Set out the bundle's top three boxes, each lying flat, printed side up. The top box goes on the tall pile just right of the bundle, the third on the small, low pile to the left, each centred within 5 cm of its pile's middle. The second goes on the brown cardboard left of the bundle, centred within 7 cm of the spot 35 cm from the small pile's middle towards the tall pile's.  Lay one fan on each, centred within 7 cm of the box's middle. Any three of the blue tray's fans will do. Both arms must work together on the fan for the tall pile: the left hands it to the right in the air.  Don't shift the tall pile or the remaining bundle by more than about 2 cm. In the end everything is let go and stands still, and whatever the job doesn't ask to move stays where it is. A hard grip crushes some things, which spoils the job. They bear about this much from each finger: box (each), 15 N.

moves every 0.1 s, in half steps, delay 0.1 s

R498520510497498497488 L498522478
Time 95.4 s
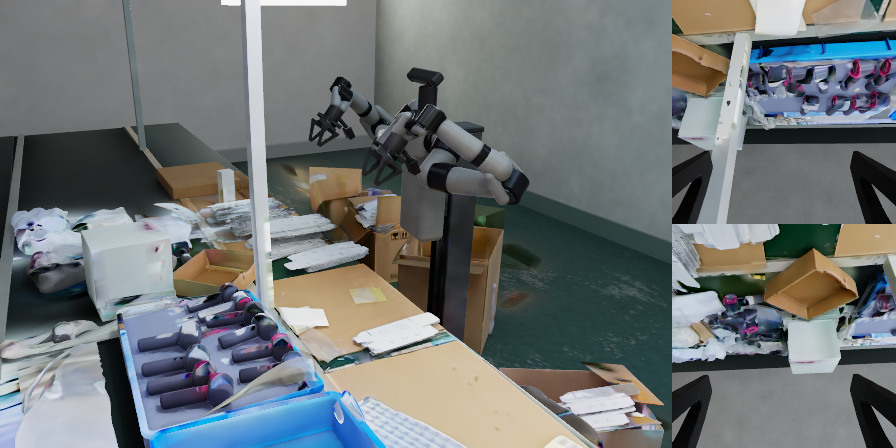C521 R483617759444580477537499407089e547619828 L525619644442580482534504406089e619619633

R495538519494494493488 L496540452
R492566527493492489495 L494558434504498500500
R492582529492490486500 L493564427
R491590524492490486500 L489562426503498503500
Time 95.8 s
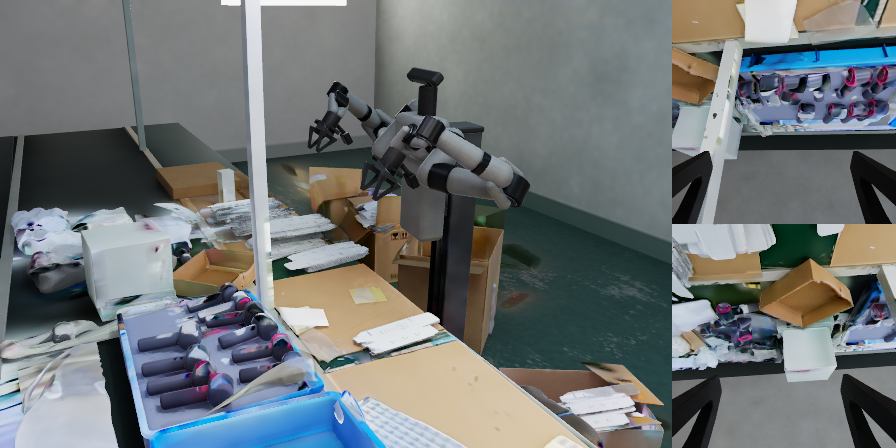C521 R481626762449581471541494409077e550623828 L523629636444581483533504406089e620623634

R490584516493490489500e505552487 L486550433502500507500e488546504
R488576504495490490500e493550485 L483546443e482546504
R486570497496490492500 L481540448500500506500
R485568488498490493500 L479536454498500506500
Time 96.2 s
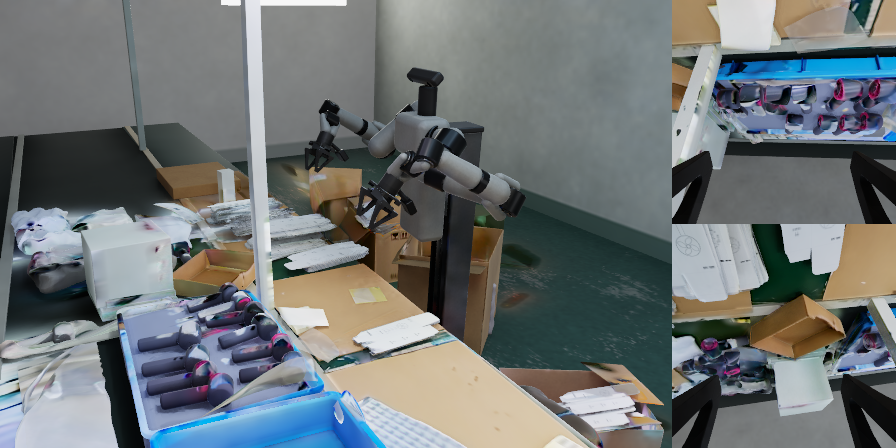C521 R479646765460585466546486412077e551632825 L520643622443580485534506406089e618631635

R487572483500492494500 L478540456500498506500
R485562477501494496500 L478536462499500508500
R486558474502494494500 L477532464499500508500e493516506
R486556469504492495500e477510492 L475528469499500508500e510492497
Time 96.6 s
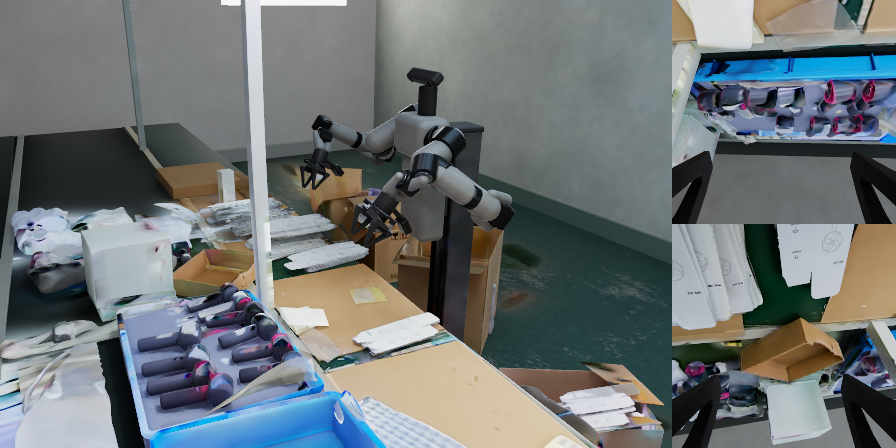C521 R476661762467588465550484415077e548640822 L516652613440579484534507406089e613639636

R485558465506492496500e477504494 L475536469
R485556458506496496500 L469556469499500504500
R484552458505496498500 L460558458497498508500
R482544457505496498500 L444570454497498509500e497466473
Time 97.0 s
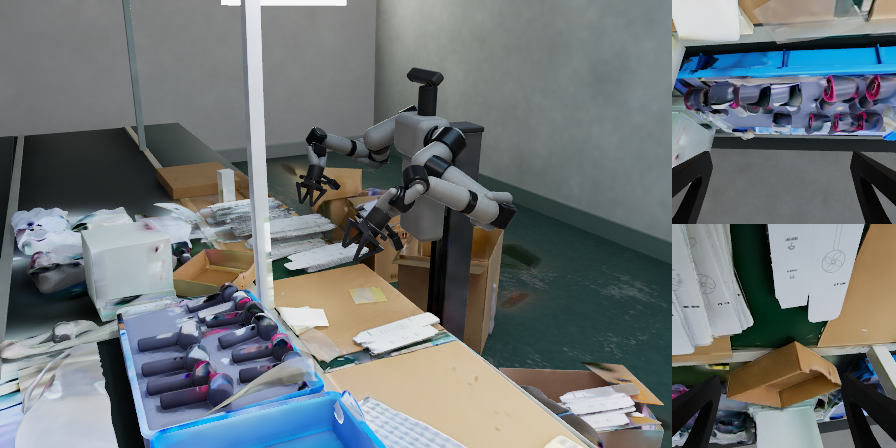C521 R474675755473591468553486417077e542642820 L509660607437576483533506406089e613637635

R482542455505498498500e457472506 L431580449493496512500e485450460
R479538458506500500500e452462508 L430576457491498512500
R482540463511498500500 L432566464491498512500
R482538457509498499500 L428542469489498513500
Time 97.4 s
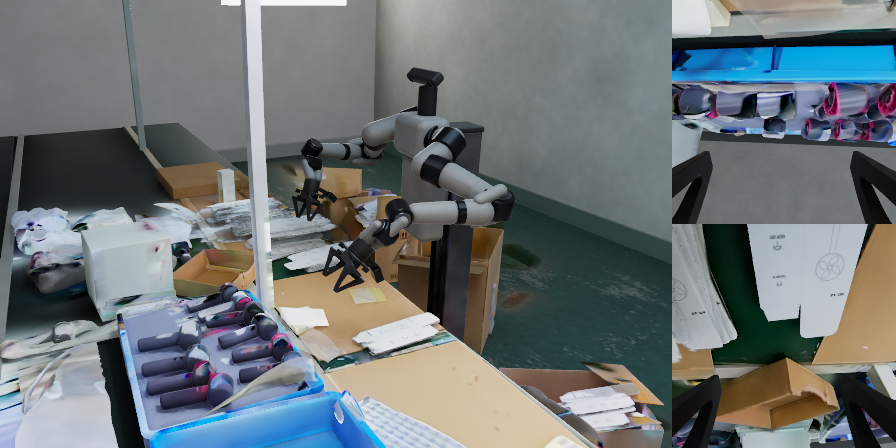C521 R473685745477593471556488418077e534639819 L496679600431570480534507406089e609630629

R472538460510500502500 L426524470486498514500
R470538448510500502500 L417518471485498518500
R469542440510500502500 L401514474485496522500
R469542433512500502500 L404514488492496521500
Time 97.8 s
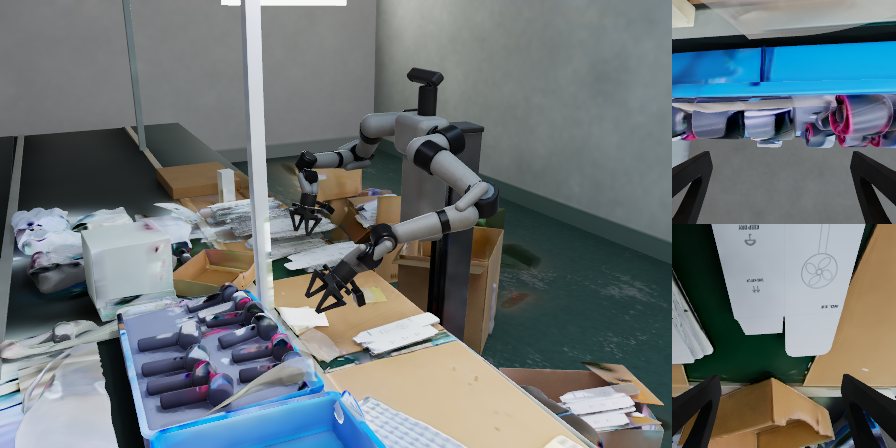C521 R471695735480595477557493418077e525640811 L483691595427563473535501406089e597627625

R472542430513500500500e452518427 L420516498496498516500
R481532442511498500500e459508442 L436516489498500510500
R477520459508500503500 L444518484e431502507
R482508480 L463506491e456490499
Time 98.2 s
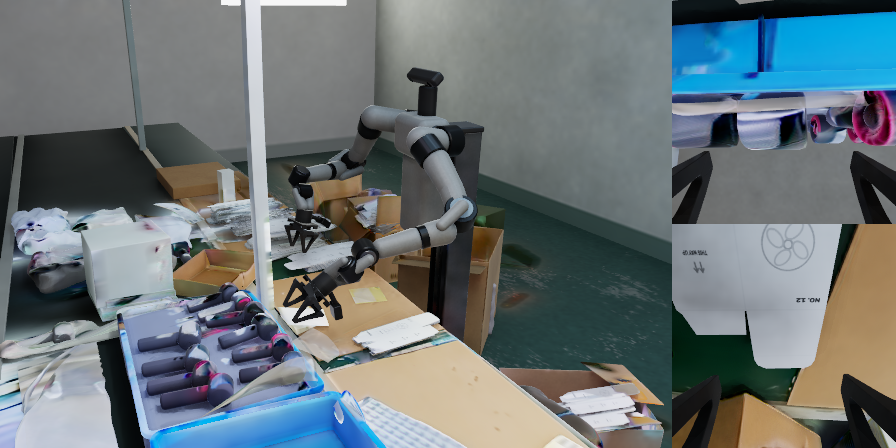C521 R468703723481597485559498419077e517645799 L470697593423557471536501407089e586638630

R494504493 L481488495
R499504502 L489486494
R498504506 L492490497
R498504506 L494492500
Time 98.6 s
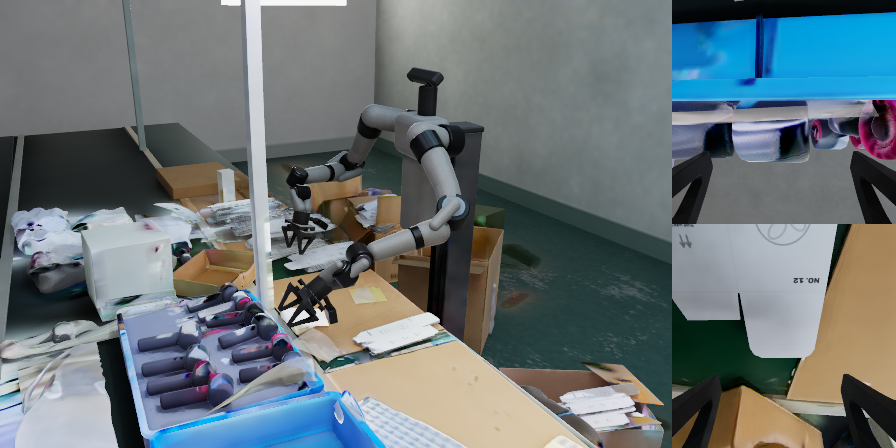C521 R466704720480597485559499419077e516645796 L468698592423557471536501407089e581637630

R499504504 L494494498
R499504504 L496496499
R499502502 L496494500
hold
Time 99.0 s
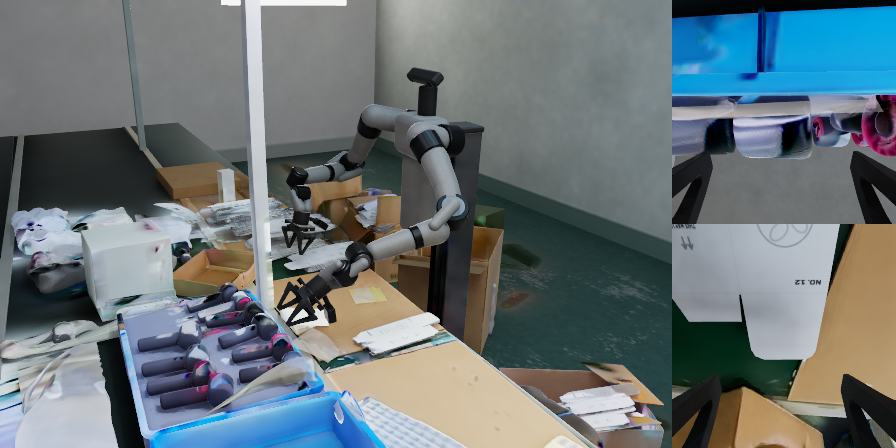C521 R466704721480597485558500419077e516646795 L467697592423556471536501407089e580637630

hold
R488522491 L484504498
R477544481 L465510496
R484550473 L460516492
R493546474e494510470 L461524496e438486511
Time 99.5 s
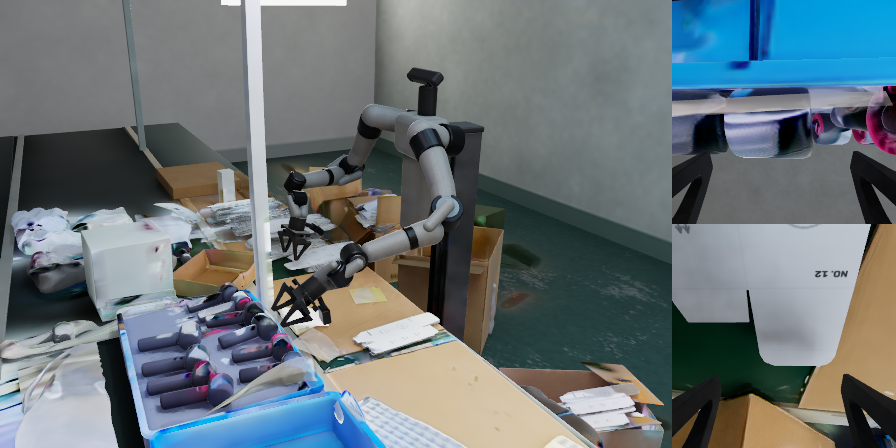C521 R461710720478597488557502418077e516648792 L462697590422555470536501407089e575637631

R501544485e495500485 L465526496e436480511
R501540492 L465516491
R496516494497502501495 L473500492499498502495
R501502492498500499495 L485498505499500502495
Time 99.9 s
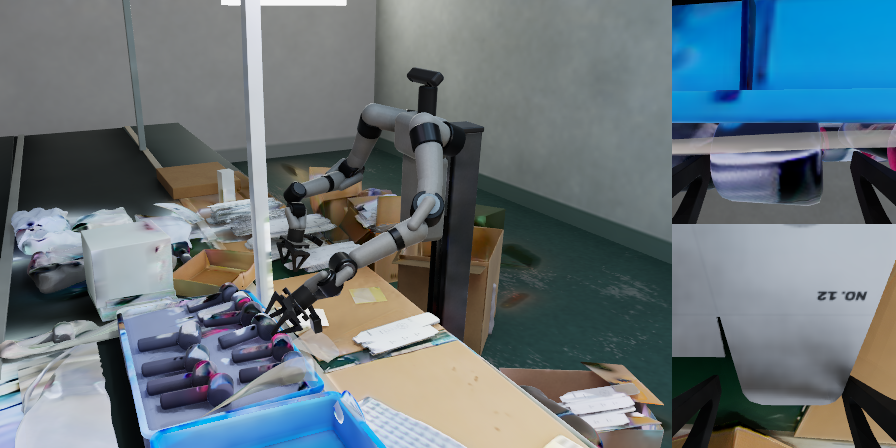C521 R461719719479597488557502418076e516650788 L457703588423556470536501407088e564636634

R505498491496500499494 L499502504500500500494
R505498493496500499494 L501502503500500500494
R504498495498500499494 L501504503500500500494
R504498495498500499494 L502502501500500500494
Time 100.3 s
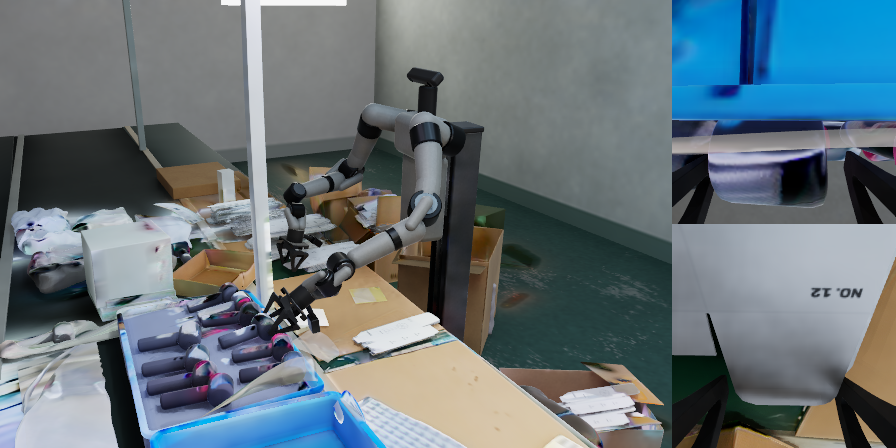C521 R461719718479597487557502418067e516650788 L456703588422556470536501407079e563636635

R503498497498500499494 L503502499501498498494
R501498496498500499494 L502502501501498498494
L499502502500500500494
L503504497499500497494
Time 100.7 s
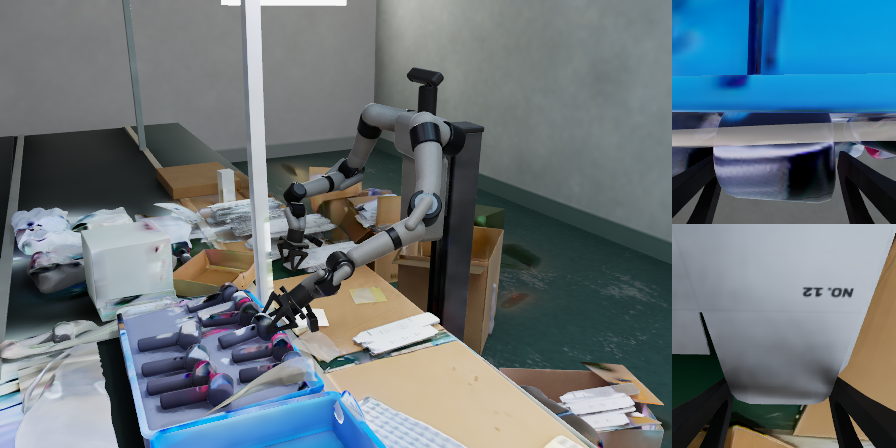C521 R461719718479597487557501418060e516650788 L455702589422555471536501407071e563636635

L503502497501500498494
L502502501500500500494
L502502501500500500494
L501502498500500500494
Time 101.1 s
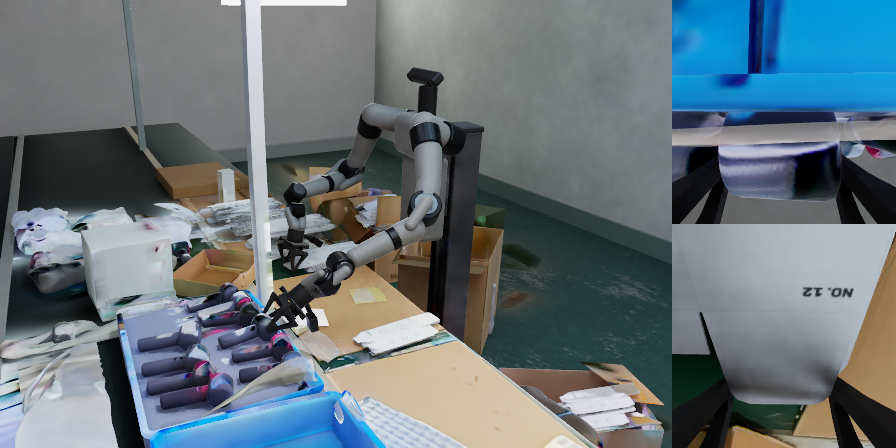C521 R461719718479597487557501418060e516650788 L455702589422555471536501407063e563636635

L501502498500500500495
L500500500500500500495
R500478500 L505480498500500500507
R500456500 L509456499
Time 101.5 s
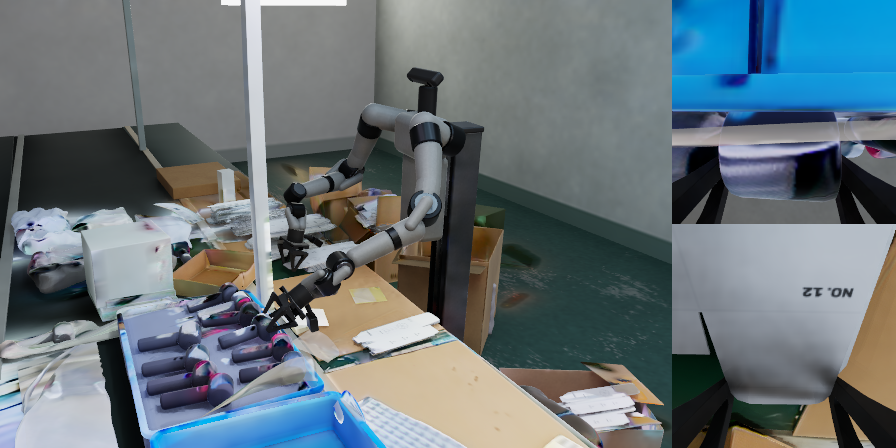C521 R462718717480597486557500418060e515649788 L455702589422555471536502407063e564635634

R494436504e480466520 L518432496e546442457
R493434512e473454526 L525416494e551426453
R485426512505498504500 L531410486495498502500
R487428506 L532410482494496504500
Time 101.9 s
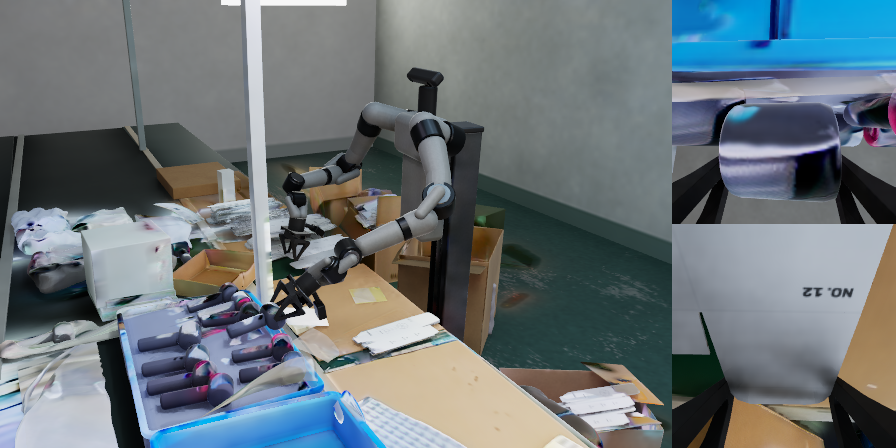C521 R463706716482597485557498418060e513645791 L461692591423557473535503406063e572627627

R489456507 L522454491
R489484507 L510488495
R493500508
R495502507
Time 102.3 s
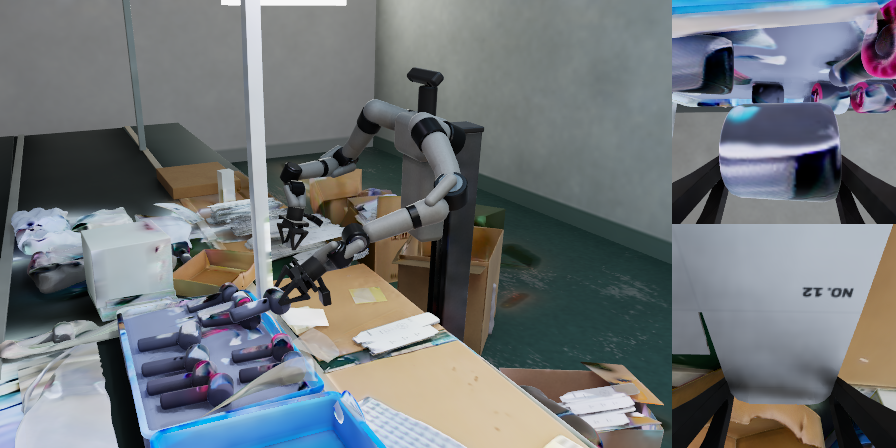C521 R462698716481597485558499418060e510640793 L464683590422556471536501407063e578620624

R496502505 L498496499
R498502506 L496494499
R498502506 L497492497
R496500505 L497494497
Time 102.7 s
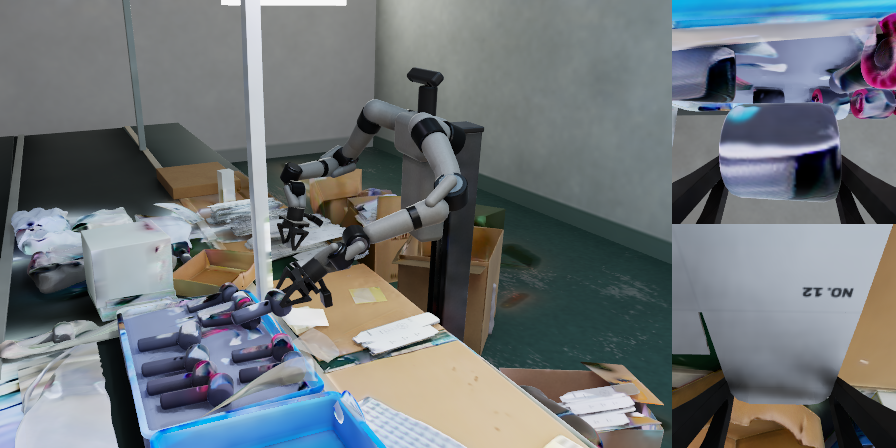C521 R462699716481597485558499419060e510640793 L464684590423556471536501407063e578620624

L497494497
L496494499
L496494499
L498496499
hold
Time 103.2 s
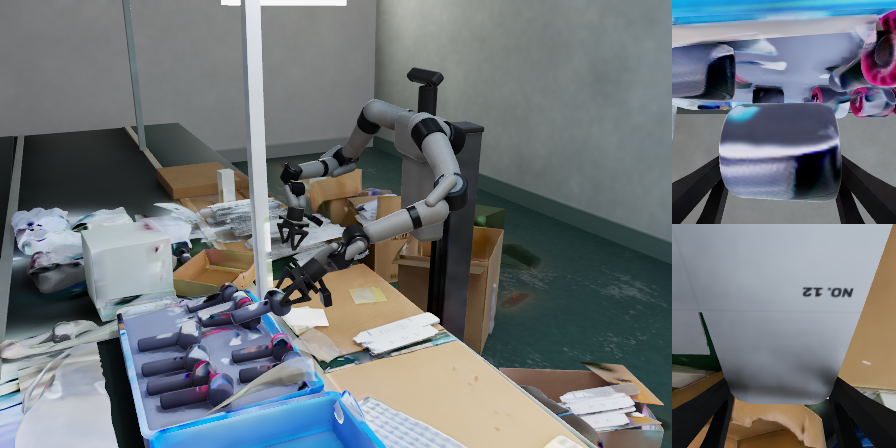C521 R462699717481597486558499418060e510640793 L464684590422556471536501407063e578620624

hold
hold
R487500523499502502500 L508500514
R474498548 L516500525
R458494578498504499500 L530506545
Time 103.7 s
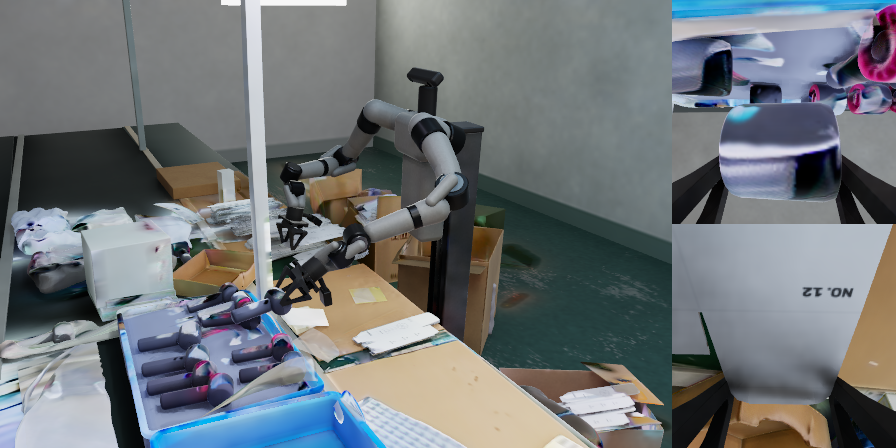C521 R459699720479597486557501418060e510639795 L464682591422555470537501407063e580619623

R453496598501504498500 L542512554
R451500610501506498500 L553518564
R453504611501506496500 L557516566
R460504603502506494500e499464532 L556512568
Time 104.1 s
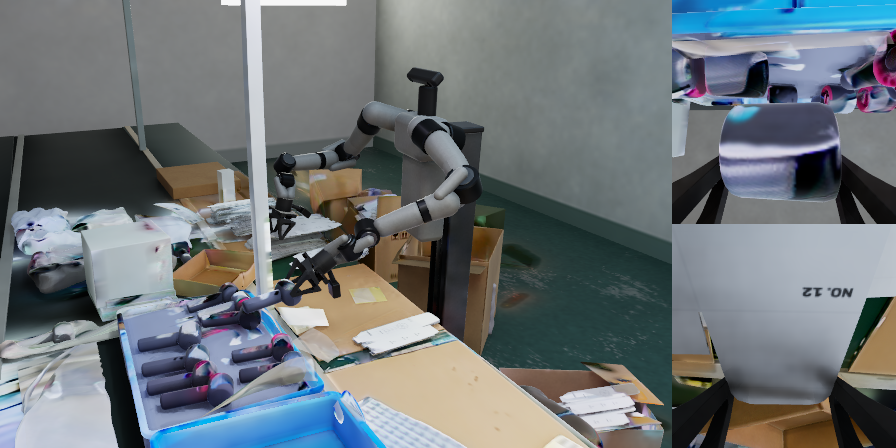C521 R449697736477596486554501416060e512637800 L470682600422554470537501407063e586615622

R462502592500506496500e495454530 L556510568
R454494590 L555508565
R451488586500506500500 L554510567e532478499
R461500565499506502500 L552508568e528480500
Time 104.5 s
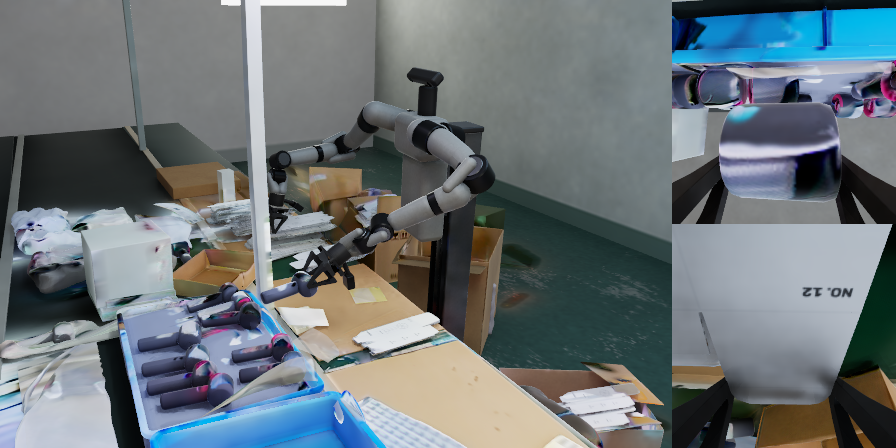C521 R440698758479597488551500414060e512630806 L481682616422555470537502407063e593607621

R470510547497504503500 L554512573500502496500
R487524525495500502500e500486506 L551514576500504494500
R494532517497500503500e502490505 L540508577497506497500
R495516507497500503518 L528504581497508497500
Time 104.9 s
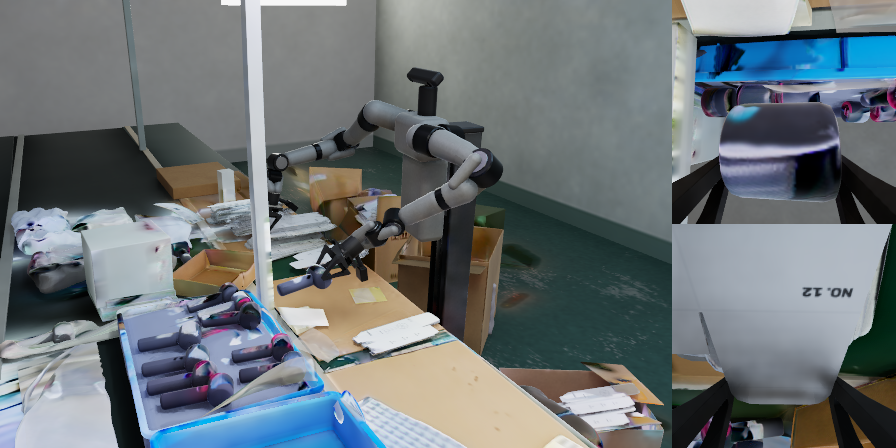C521 R435702767476596488548501413060e511626807 L490683630422556470536500407063e597604622

R497500501497502501518 L522504585498510495500
R498496499498500499511 L512504588496512494500
R501496498 L505506589494514493500
R501464496498502499500 L493504593496516494500
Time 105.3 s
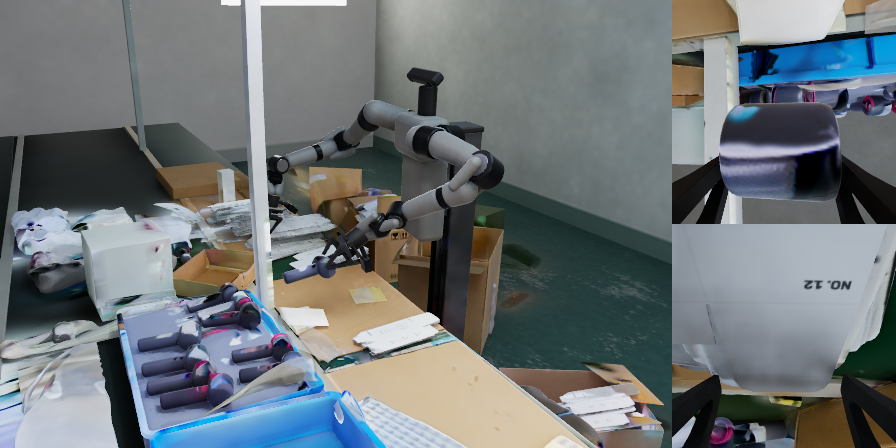C521 R434703768475596487548501412077e511626808 L493682643422555472531496405063e598605622

R501432492497502497500e495460513 L484502594496516492500
R501420481495506490495e485460501 L477498592494518493500e467546509
R500424470495512485495 L469492589493520495500e456540509
R504448461494514483494 L461486582489520496500
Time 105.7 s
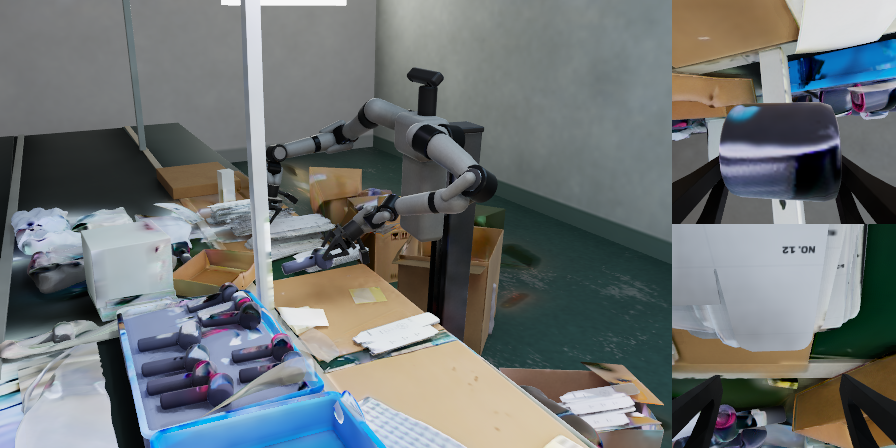C521 R435692765479597486544497410074e510620809 L490683664422559480518491402062e594616624

R504464461494512483494 L458486574489518496500
R506470462492512482495 L471498585492518493507
R504468459492512482500e475456476 L475502587493518491500
R500500500500500500500 L500500500500500500500
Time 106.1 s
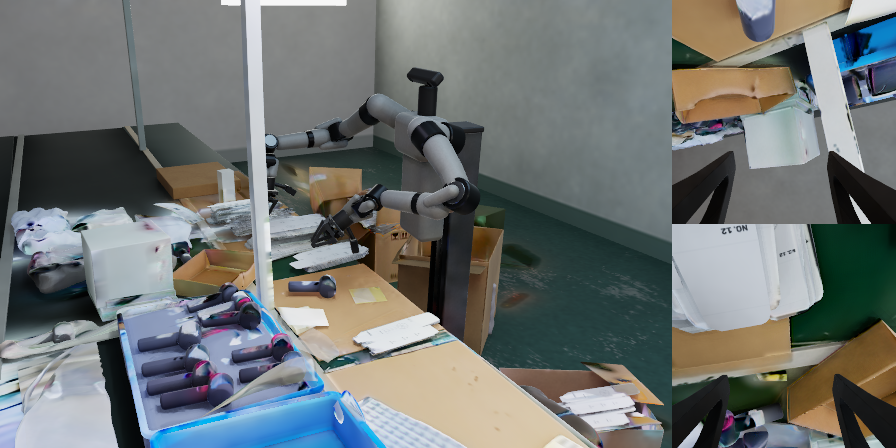C521 R436685759490598484534488407066e506617804 L482680679421560485506483402058e585624626

R500500500500500500500 L500500500500500500507
R515504495496502492500 L508516503494504493500
R511506493498500493500 L506510530502506494500
R503498492 L506508507499502497507
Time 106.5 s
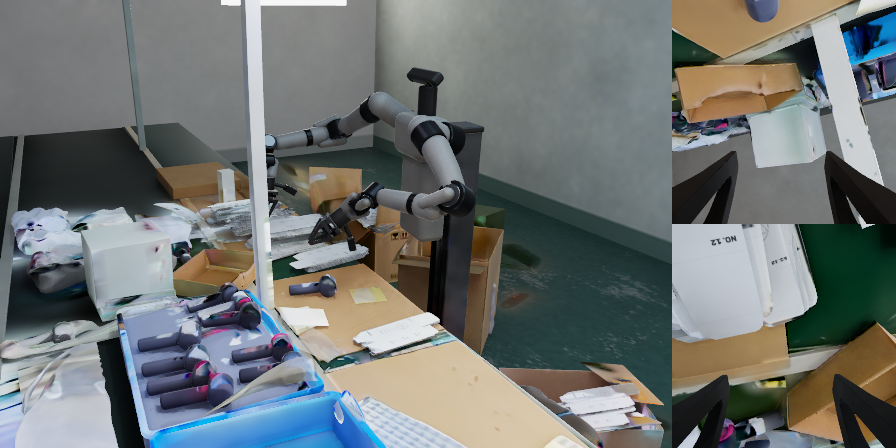C521 R437685758492598484532487406066e504614804 L481679680421560485505482402056e582627627

R503496492 L508510503
R503496499 L508510503
R503496499 L509508505500502496507
L507506505
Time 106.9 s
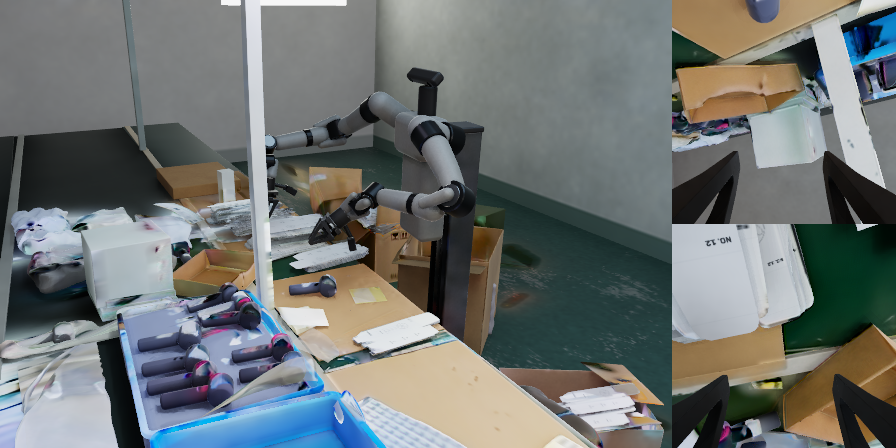C521 R437685758492598483533487406066e504615803 L481679680421560485505482402053e582627627

L504506501
L504504501501500498508
L501502503
L525516501506500496539
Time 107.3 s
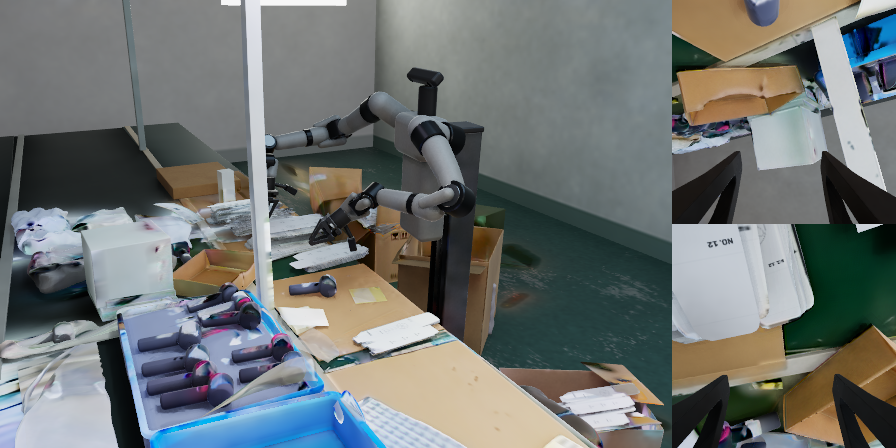C521 R437685758493598484533487407066e504615803 L481680680422560485505481402050e583626627

L547530500509500493540
L580550497515500488526
L595558497519500488506e548446486
L601564492518498485500e541442487
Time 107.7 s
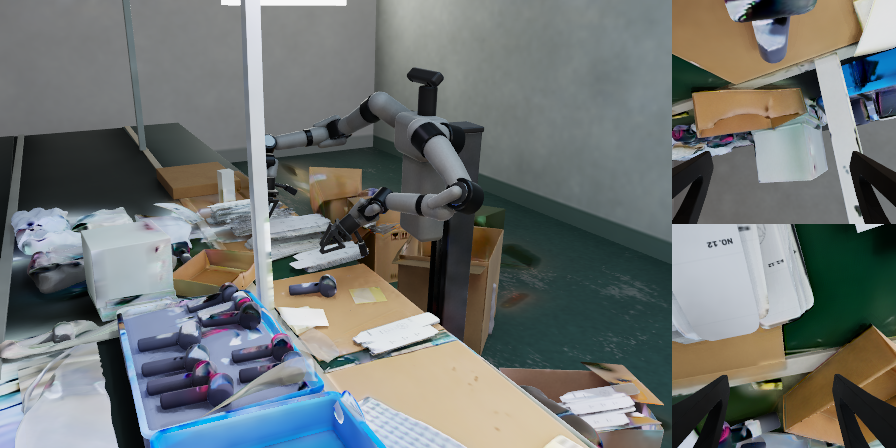C521 R437685758493598484533487407066e504615803 L492687681426566489504489401088e588623626

L588558486516498487500
L546556479511498493500
L527566491509500493500
L495558496506500496500
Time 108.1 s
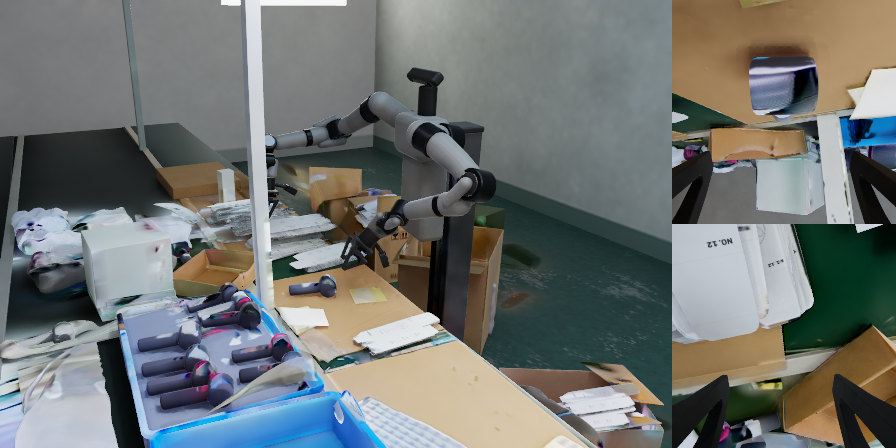C521 R437685758493598484533487407066e504615803 L508700679432573496504498400088e594617625

L469542503e468530507
L475520506e473514505
L485498505
L487488501
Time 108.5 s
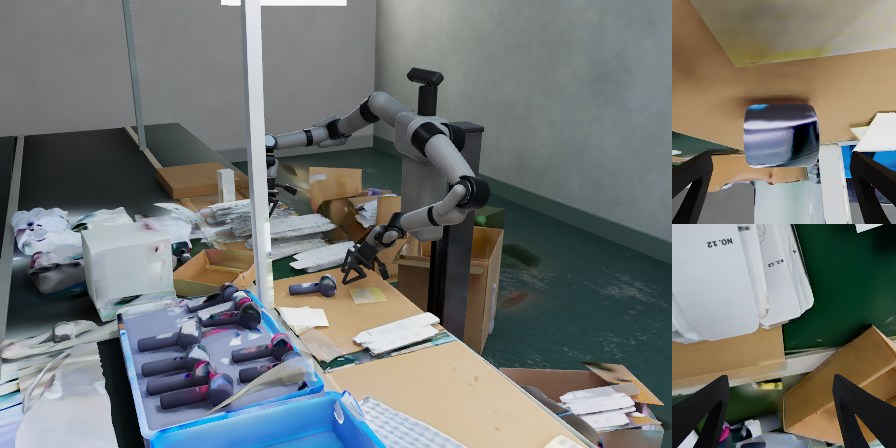C521 R437685758493598484533487407066e504615803 L507709678434575496505499400088e591622626

L489490502
L490492503
L490492503
L492492504
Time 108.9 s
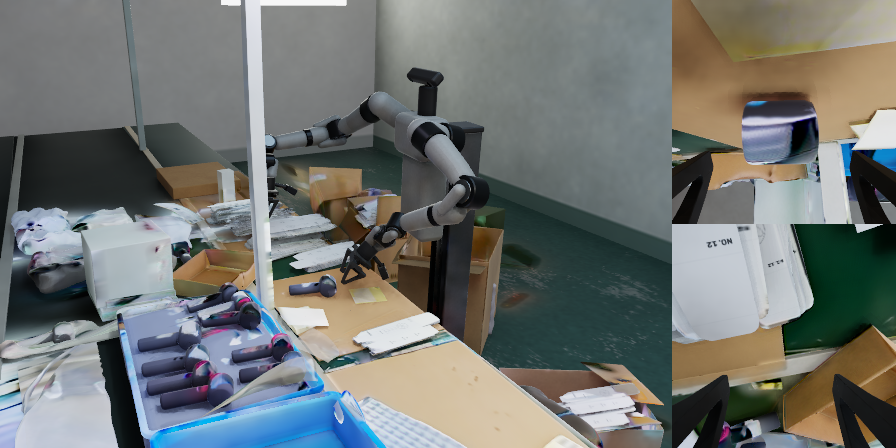C521 R437685758493598484533487407066e504615803 L506709678434575496505499400088e591622626

L495496502
hold
hold
hold
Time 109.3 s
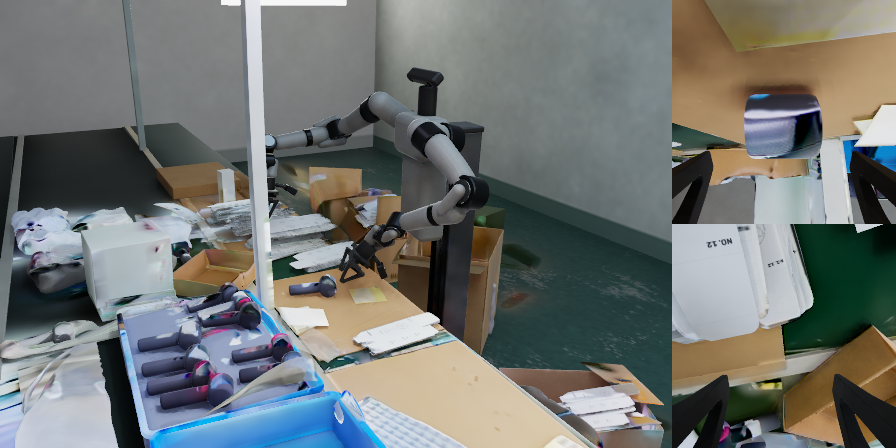C521 R437685758493598483533487407066e504615803 L505708678433574497504500400088e590622626

hold
L485510499
L470518500
L467528498
L477538500
L478538501
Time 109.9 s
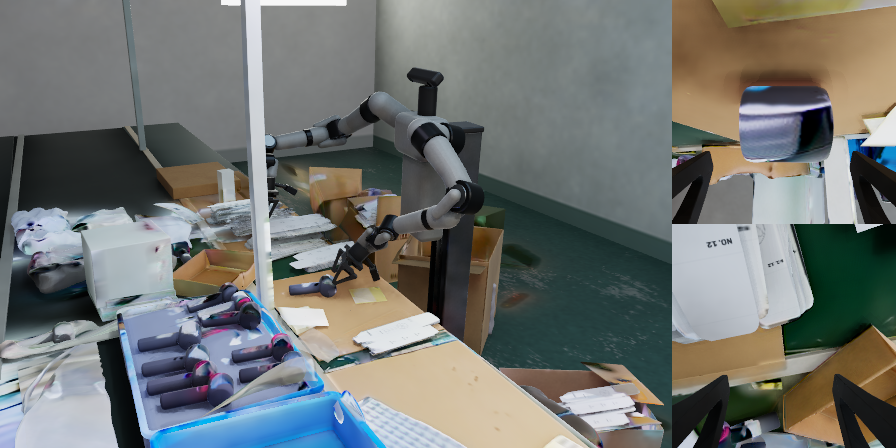C521 R437685758493598483533487407066e504615803 L498710678431573497505501400088e588626627

L480538503e470518512
L492526504501500498495e476506506
L496506500500500500495
L496498499500500500490
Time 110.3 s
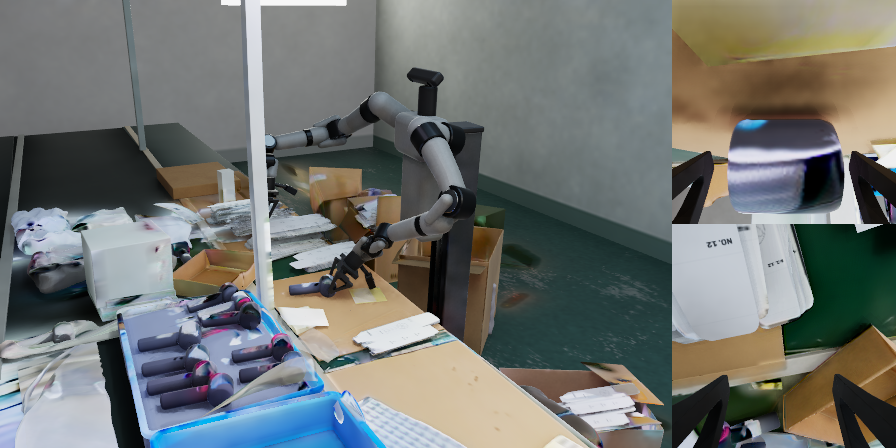C521 R437685758493598483533487407066e504615803 L496717678433574497505501400085e584630629

L500500500500500500490
L502502501500500500490
L502502501500500500490
L502502501500500500490
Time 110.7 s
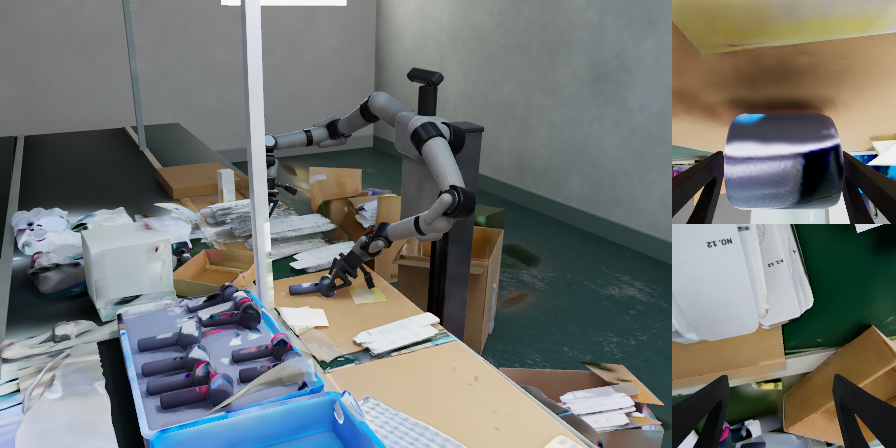C521 R437685758493598483533487407066e504615803 L495716678433574497505501400070e583629629

L502500501500500500490
L502500501500500500490
L501502498500500500490
L501500498500500500495
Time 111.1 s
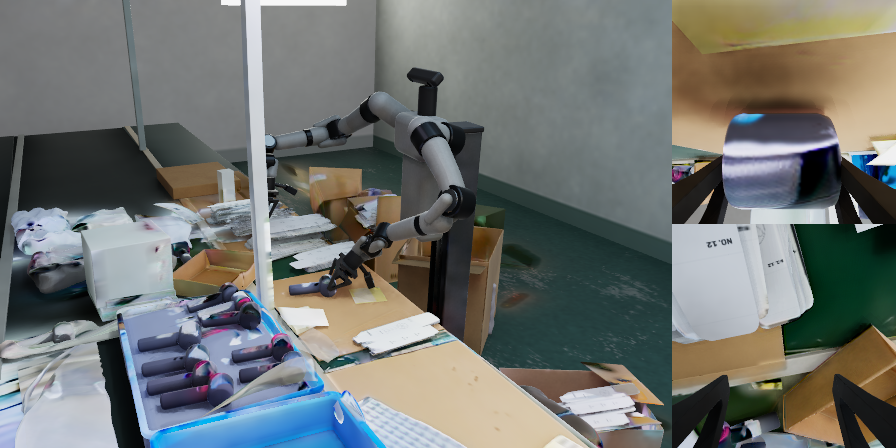C521 R437685758493598483533487407066e504615803 L495716678433574497505501400060e583629629

L500500500500500500495
L500466500500500500495
L497430501500500500505
L484398509
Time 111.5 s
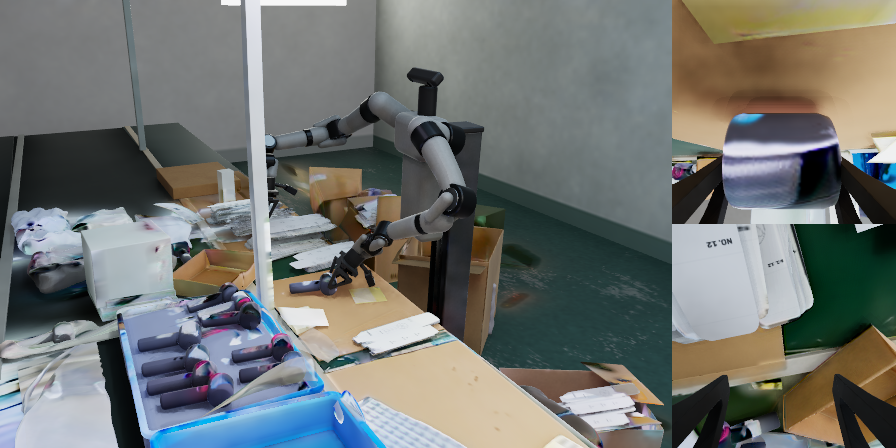C521 R437685758493598483533487407066e504615803 L496713679433574499505503400060e584627628

L475394510
L483436505
L492478497
L502502490
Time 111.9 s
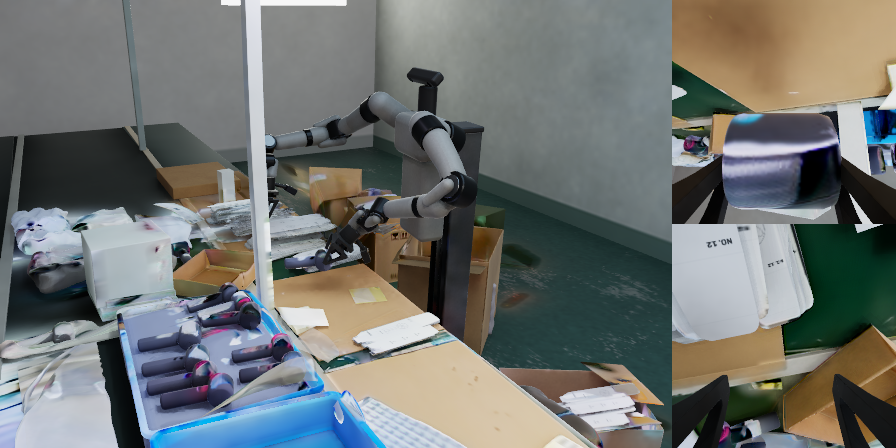C521 R437685758493598483533487407066e504615803 L492696683431573500504504400060e583620626

L505506491
L505504493
L503504492
L501504496
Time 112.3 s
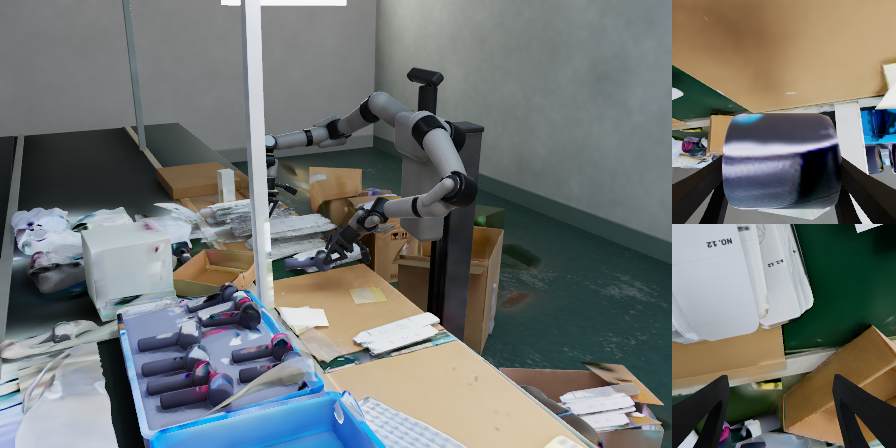C521 R437685758493598483533487407066e504615803 L492696682432573499504503400060e583619626

L501502496
hold
hold
hold
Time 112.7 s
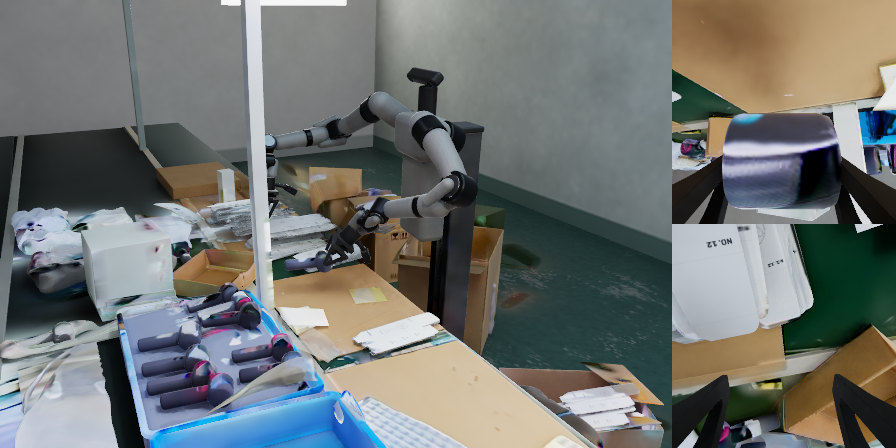C521 R437685758493598483533487407066e504615803 L492696682432573498505502400060e583619626

hold
R501482481496506492500 L490492516496502500500
R503464463494512483500 L481486529491502501500
R498446448494512481500 L462470556489504507500
R496438441493514478500 L451460569486506508500
R498434437491514478500 L447458581485508507500
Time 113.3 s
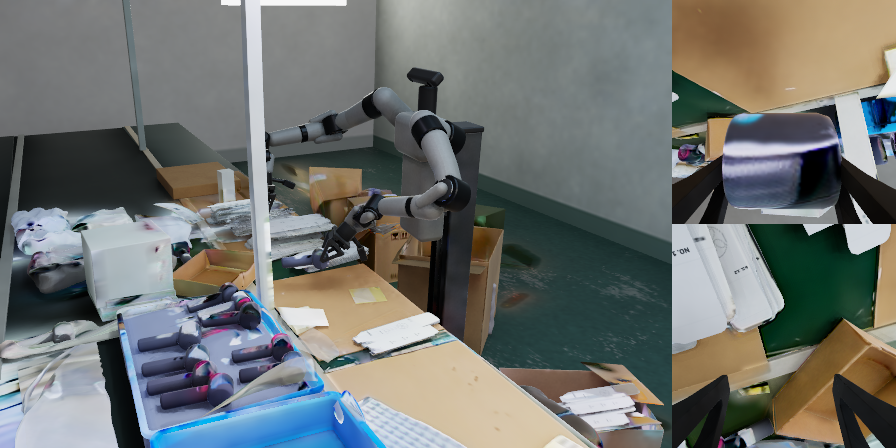C521 R438678750504598478522478405066e500608796 L488694687432573492504493400060e577624628

R498434437491514478500 L444456584482508508500
R500440436493514478500 L443456586482508508500e414528547
R503444435493514478500 L444454588482508508500e412524553
R513460424494510483500 L445452580484508509500
